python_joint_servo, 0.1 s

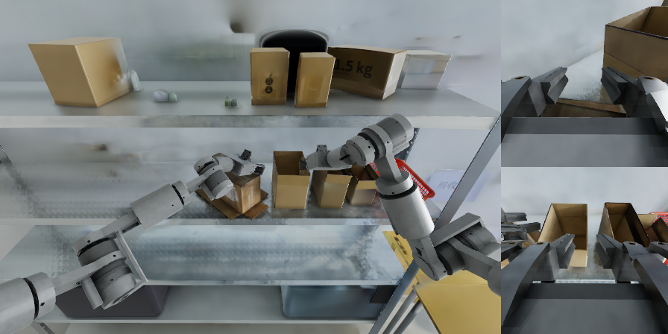R joints 153 -82 -103 -94 2 105 29, 762 -203 212, 78 0 -62, 0 -100 0, 33. L joints 24 103 -59 -40 0 42 -24, 902 -15 132, 77 -41 -49, -53 -83 -14, 51. Torso joints 323. Base. Camera 100 1 652, 83 0 -55, 0 -100 0
right.servo_j([2.664, -1.426, -1.799, -1.641, 0.034, 1.830, 0.514])
right.gripper.move(0.033)
left.servo_j([0.422, 1.794, -1.022, -0.704, -0.009, 0.730, -0.425])
left.gripper.move(0.051)
torso.move(0.323)
base.move(0.000, 0.000, 0.000)

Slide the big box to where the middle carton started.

right.gripper.move(0.034)
left.servo_j([0.484, 1.668, -1.012, -0.843, -0.073, 0.758, -0.413])
left.gripper.move(0.052)
base.move(0.000, 0.000, -0.004)
